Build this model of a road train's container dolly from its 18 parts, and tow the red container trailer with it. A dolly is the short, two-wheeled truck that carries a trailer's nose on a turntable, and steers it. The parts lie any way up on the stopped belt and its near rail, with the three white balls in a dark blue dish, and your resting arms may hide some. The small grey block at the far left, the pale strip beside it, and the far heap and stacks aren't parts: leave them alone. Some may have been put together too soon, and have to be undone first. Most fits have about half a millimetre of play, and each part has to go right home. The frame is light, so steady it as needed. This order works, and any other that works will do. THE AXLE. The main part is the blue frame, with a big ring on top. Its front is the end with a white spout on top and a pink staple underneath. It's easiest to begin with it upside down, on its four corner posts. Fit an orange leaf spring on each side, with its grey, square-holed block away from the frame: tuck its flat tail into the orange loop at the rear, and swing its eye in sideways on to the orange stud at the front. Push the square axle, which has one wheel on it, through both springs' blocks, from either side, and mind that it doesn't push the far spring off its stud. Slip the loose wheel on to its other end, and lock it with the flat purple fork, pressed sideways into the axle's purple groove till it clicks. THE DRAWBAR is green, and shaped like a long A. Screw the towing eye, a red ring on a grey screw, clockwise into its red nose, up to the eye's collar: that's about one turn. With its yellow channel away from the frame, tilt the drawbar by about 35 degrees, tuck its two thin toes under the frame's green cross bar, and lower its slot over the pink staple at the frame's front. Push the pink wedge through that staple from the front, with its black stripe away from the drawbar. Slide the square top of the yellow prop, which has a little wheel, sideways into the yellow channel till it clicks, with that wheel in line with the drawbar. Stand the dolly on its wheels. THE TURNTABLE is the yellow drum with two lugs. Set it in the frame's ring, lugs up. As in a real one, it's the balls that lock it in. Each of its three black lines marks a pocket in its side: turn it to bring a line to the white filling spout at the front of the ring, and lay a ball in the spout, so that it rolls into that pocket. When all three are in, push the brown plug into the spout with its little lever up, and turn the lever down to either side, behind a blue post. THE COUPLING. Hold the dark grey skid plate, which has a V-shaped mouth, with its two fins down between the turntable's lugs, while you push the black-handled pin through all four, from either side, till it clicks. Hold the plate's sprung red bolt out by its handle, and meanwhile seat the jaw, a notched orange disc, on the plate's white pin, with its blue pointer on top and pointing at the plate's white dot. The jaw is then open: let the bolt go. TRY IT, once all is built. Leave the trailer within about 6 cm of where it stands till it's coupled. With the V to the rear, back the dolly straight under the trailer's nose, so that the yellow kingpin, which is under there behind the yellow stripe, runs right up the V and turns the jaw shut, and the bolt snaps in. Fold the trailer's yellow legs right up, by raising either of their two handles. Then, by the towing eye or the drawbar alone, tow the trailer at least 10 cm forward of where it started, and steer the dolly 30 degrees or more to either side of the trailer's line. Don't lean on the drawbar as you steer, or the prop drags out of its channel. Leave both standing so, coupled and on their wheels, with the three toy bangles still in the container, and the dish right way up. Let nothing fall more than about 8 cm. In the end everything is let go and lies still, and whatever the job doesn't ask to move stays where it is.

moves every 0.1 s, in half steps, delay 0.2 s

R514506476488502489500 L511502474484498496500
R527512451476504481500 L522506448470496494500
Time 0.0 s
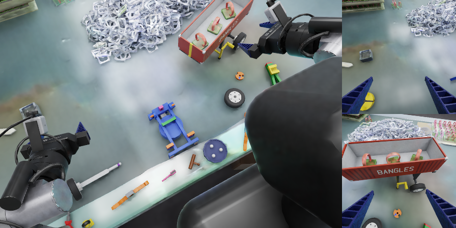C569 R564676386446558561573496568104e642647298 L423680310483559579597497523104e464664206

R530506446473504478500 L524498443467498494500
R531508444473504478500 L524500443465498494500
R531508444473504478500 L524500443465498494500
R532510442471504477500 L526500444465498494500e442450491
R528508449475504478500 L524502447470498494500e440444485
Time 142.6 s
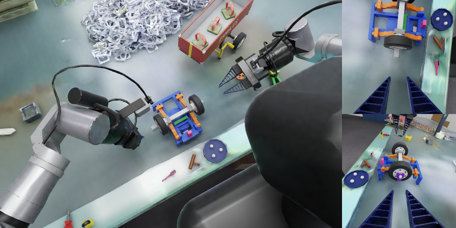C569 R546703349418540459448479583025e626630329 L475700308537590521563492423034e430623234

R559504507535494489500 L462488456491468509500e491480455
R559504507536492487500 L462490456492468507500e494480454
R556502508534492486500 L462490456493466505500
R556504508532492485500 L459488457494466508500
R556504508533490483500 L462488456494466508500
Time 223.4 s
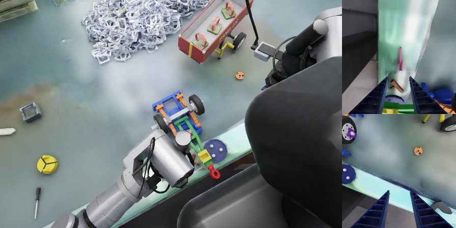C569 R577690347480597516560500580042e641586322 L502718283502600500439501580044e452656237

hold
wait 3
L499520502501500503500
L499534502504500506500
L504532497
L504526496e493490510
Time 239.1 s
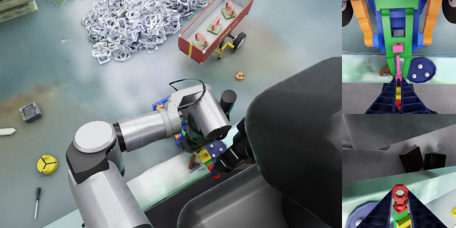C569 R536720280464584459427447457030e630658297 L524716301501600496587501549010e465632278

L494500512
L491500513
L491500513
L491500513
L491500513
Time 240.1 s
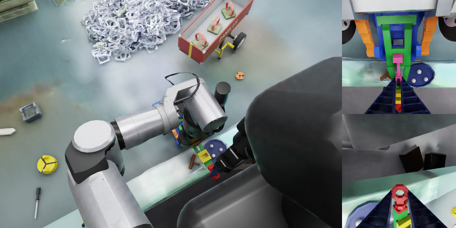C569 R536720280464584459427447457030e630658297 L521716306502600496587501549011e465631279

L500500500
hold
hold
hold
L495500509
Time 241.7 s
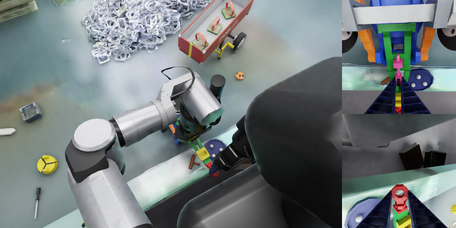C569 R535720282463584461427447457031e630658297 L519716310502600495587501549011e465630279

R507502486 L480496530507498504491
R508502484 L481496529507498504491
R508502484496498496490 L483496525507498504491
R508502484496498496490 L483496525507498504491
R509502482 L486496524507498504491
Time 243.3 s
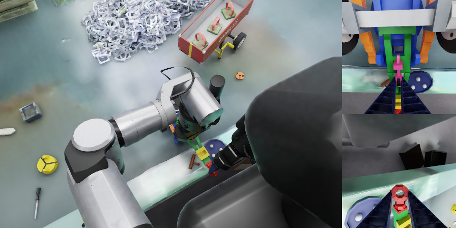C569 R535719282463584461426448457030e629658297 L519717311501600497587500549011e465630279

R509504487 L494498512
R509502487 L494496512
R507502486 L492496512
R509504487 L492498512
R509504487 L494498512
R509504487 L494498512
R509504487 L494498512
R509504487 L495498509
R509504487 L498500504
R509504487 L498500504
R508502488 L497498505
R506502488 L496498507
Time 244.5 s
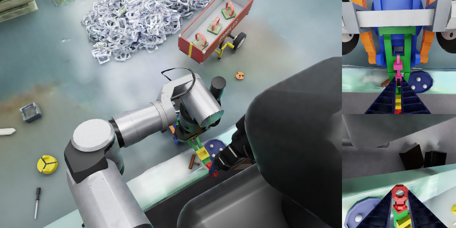C569 R535719281463584460426448457031e629658297 L519717310501600498587500550011e465630279

R505502489 L496498507
R507502490 L495498509
R506502492 L495498509
R505502491 L495498509
R505502491 L495498509
R506502492 L495498509
R506502492 L495498509
R505502491 L495498509
R505502491 L495498509504500502514
R506502492 L495498509504500502512
R506502492 L496498507502500501509
R504502497
hold
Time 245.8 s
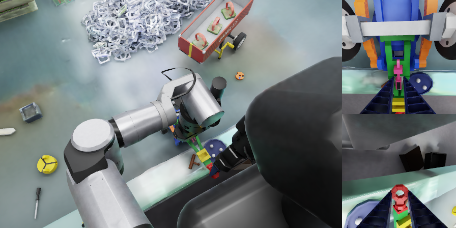C569 R536720280464584459426448457031e629658297 L518716311500600500587501549021e465630279

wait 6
L502478496
L503456495
L502446496498500499500
L502446496
L479468480503504499500
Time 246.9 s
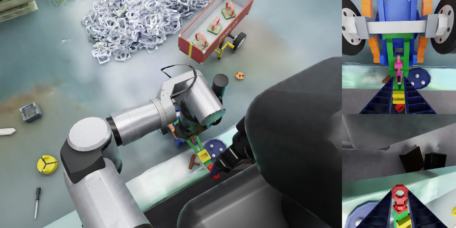C569 R536720280464584459426448457031e629658297 L519710310500600498587501550021e462627279

L455490461504508500500
L444502447502510501500
L470502467500506500500
L470504467502506501500e467508468
L456502458504508500500e454506454
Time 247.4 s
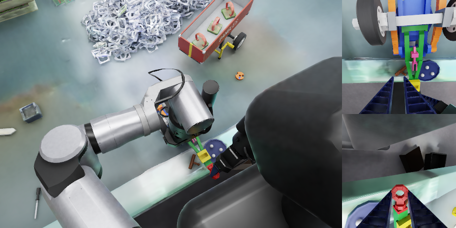C569 R536720280464584459426448457031e629658297 L510705303500600500589500546021e453624273

L447504446503508499500
L471502469
L470502467502506501500
L456502458504508502500
L445504445502508501500
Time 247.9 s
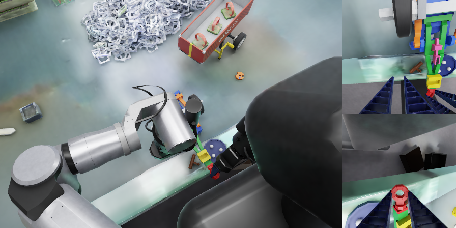C569 R536720280464584459426448457031e629658297 L500705294501600503591498541021e443623263

L470502467500506500500
L470502467502506501500
L456502458504508500500
L445502445502508501500
L471502465e480496452
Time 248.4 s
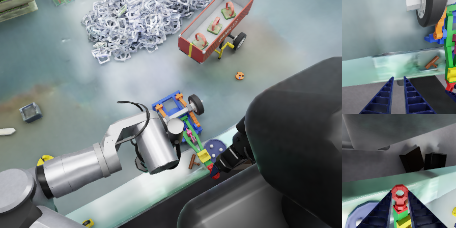C569 R536720280464584459426448457031e629658297 L489706284500600506594498535021e435620251

L470502467502504501500e483496449
L455502460503508499500
L443504449502508501500
L469504469
L469506469502504501500
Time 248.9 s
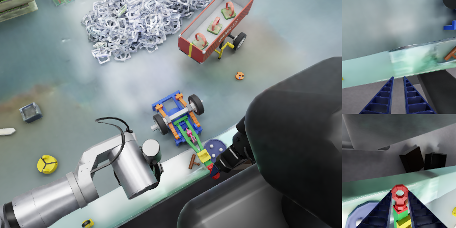C569 R536720280464584459426448457031e629658297 L477706274500600508596497529021e429614234

L453506465504508502500
L439508451501506503500
L466504469
L465504467500504500500
L455504460503508499500
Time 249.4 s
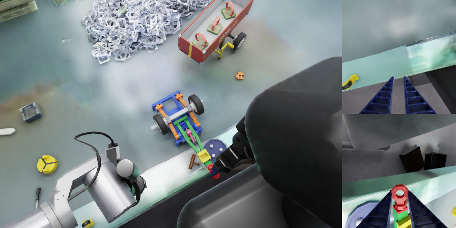C569 R536720280464584459426448457031e629658297 L467707266499599510597498525021e427606220

L442506446501506503500
L465504467
L469500464502504501500
L461498453504508500500
L451498437501506503500
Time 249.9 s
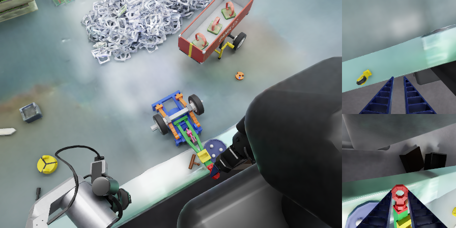C569 R536720280464584459426448457031e629658297 L457708258500599514598497518021e429596209

L471500460
L467500463499502502500
L458500454502508501500
L450500443501506503500
L468500461
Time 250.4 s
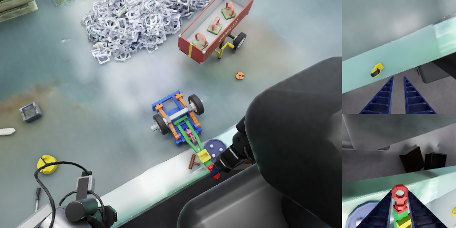C569 R536720280464584459426448457031e629658297 L447707247500599516599498511021e433587200

L473502469500500500500
L474502471502502501500
L471502469499502502500
L479502476
L481500479499502502500
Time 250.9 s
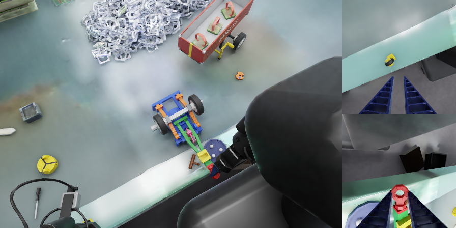C569 R536720280464584459426448457031e629658297 L440707240500599517600499508021e437581196

L485500481
L488502485
L488502487500500500500
L489500486
L488500485
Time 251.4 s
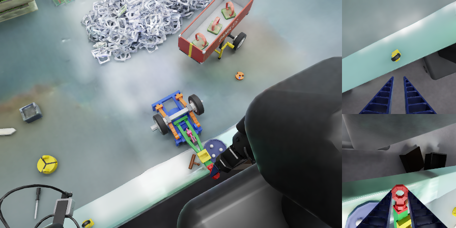C569 R536720280464584459426448457031e629658297 L437707237500598518600499506021e438579195

L490500488499500502500
L496500491
L499502493
L500502496
hold
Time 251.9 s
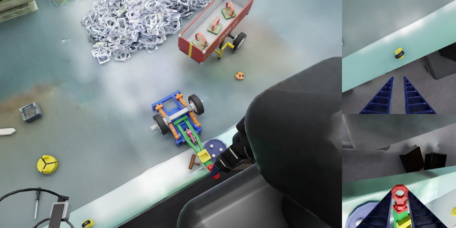C569 R536720280464584459426448457031e629658297 L435707235499598518600500506021e439578195

hold
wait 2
L503508499511490505521
L506516501521480513521
L519518503525478513511
L518520509530476515500
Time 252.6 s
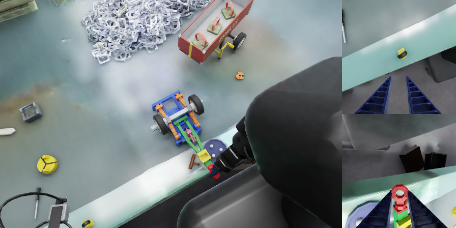C569 R536720280464584459426448457031e629658297 L434709234494597522599504512041e438579194

L521520513535474515500
L523520516541472516500e473550518
L528520521547472517500e467568526
L535518524553472515500e464588527
L538516526556472513500e469606522
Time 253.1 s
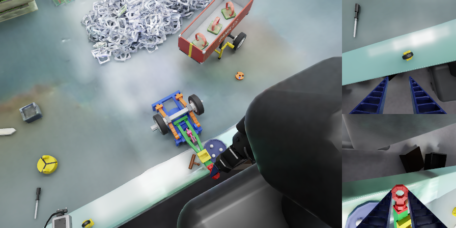C569 R536720280464584459426448457031e629658297 L433713233476591533595515528042e436587194

L537516516552474508500e478616512
L526520497537480507500
L507520495529484510500
L506518496527486509500
L504516496523488507500e523566471
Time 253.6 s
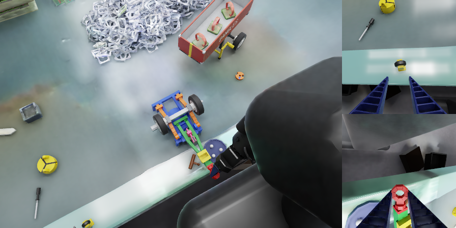C569 R536720280464584459426448457031e629658297 L438717237458569559585508551042e433609196

L504512500519490507500e527548464
L499510497517490506500
L502510501518492505500
L502510501518492505500
L502508501514494503500e525530477
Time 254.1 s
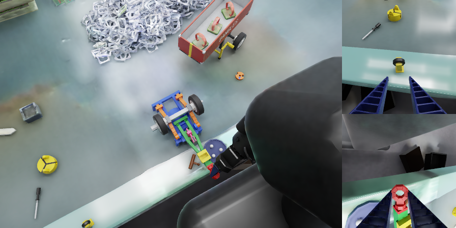C569 R536720280464584459426448457031e629658297 L439720237449555566580502560042e437624192

L500504500506498501500e517510480
L497500496
hold
hold
hold
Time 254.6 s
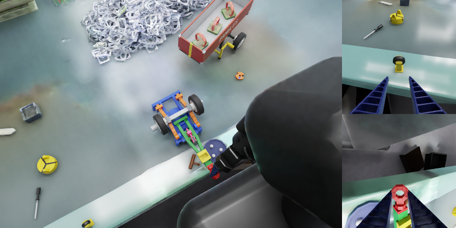C569 R536720280464584459426448457031e629658297 L440721237447550568578499562042e440629190

hold
L488506514501500503500
L481512524
L483512525
L486510520501502503500
L488510519
L489510517
L491508513
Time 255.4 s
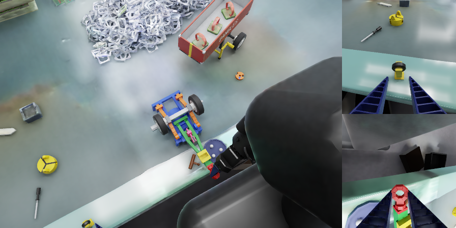C569 R536720280464584459426448457031e629658297 L436724241446549568579501562042e440631191

L492506512
L492506512
L492506512
L493506510
L495504509
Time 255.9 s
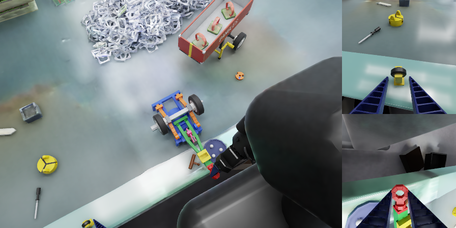C569 R536720280464584459426448457031e629658297 L434726244446549569579501561042e440631193

L497502505
hold
hold
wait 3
L500502500500500500460
L500502500500500500460
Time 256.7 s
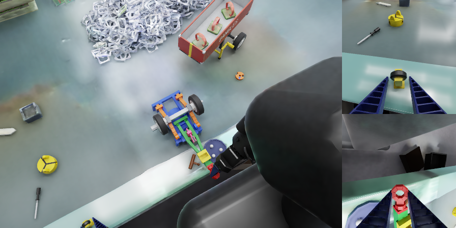C569 R536720280464584459426448457031e629658297 L433726245446549569579501562042e440632193

L500500500500500500473
L500500500500500500490
L500500500500500500489
L500500500500500500489
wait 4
R500500500500500500518
R500500500500500500518
R500500500500500500515
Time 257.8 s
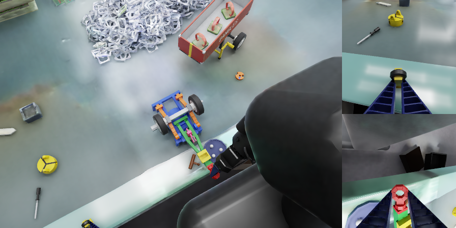C569 R536720280464584459426448457032e629658297 L433726245446549569579501562012e440632193

hold
hold
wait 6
R506478510 L505470503498502499490
R517458520 L509440505498504499490
R518450527e515490497 L534450517496516500490
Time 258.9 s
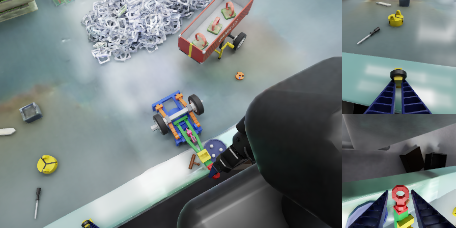C569 R537718280465584458426448458047e630658297 L434724245447549569579501561012e439630193

R518452527e512496490 L558472532491526500490
R510468516 L544486524492520498490
R503490513494512504500 L544488524492520498490
R500500509483522503500 L558490532488528501490
R502504510487518500500e503512463 L544492524494520499490
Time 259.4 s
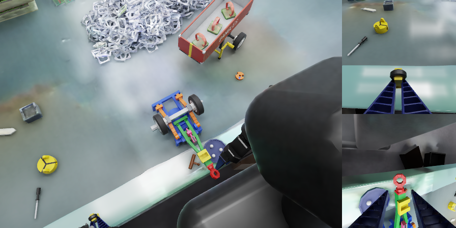C569 R540709285462583458425446461047e633656296 L443717250459554573588506546012e436622193

R501504512487518500500e498516456 L542492523496520498490e498486495
R497502510481526502500 L557492529492530498490e497482496
R500504509487518500500 L538492522495520497490
R498504508486518502500 L537492523496520498490
R496502512479524503500e496512464 L554492530495530497490
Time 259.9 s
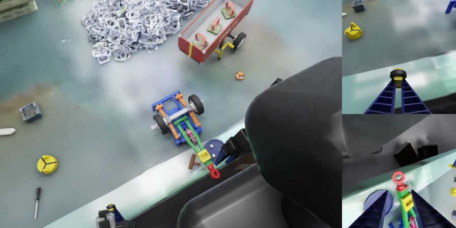C569 R540710287455577455420442482047e634658288 L456715257475560576596507526012e434618194

R500504513475528501500e491514460 L563490534494534495490
R497504514474526503500 L559488534496536494490
R499506515472526502500 L559488534497536492490
R499506515472526502500 L557490533498536495490
R498504513472524502500 L559488534498534495490
